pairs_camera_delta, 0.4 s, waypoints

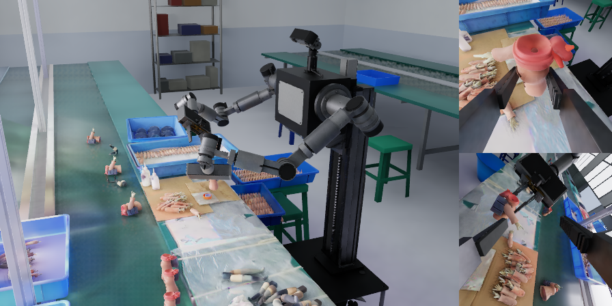R -135 -38 1857, 13 71 -69, -68 -45 -58, 66. L -68 103 1788, 5 25 97, 100 3 -5, 32. Camera 869, 0 -94 -34

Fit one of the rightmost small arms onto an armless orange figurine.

R: position x=+0 y=+0 z=+0 rotation rx=+0.0 ry=+0.0 rz=+0.1 | L: position x=+53 y=+99 z=-9 rotation rx=-9.0 ry=+5.6 rz=+2.8 grip=-32
